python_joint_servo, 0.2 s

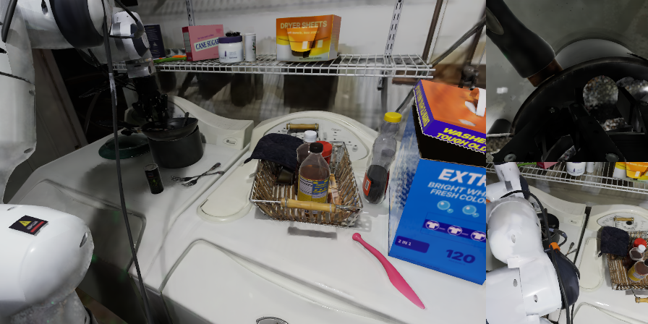R joints 22 27 13 -87 -11 110 131, 581 343 133, -2 -8 -100, 100 -4 -2, 36. Camera -18 -371 463, 74 45 -51, 49 -87 -6
arm.servo_j([0.377, 0.475, 0.223, -1.513, -0.185, 1.917, 2.278])
arm.gripper.move(0.036)

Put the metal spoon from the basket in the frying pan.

arm.servo_j([0.394, 0.479, 0.211, -1.530, -0.222, 1.957, 2.313])
arm.gripper.move(0.005)
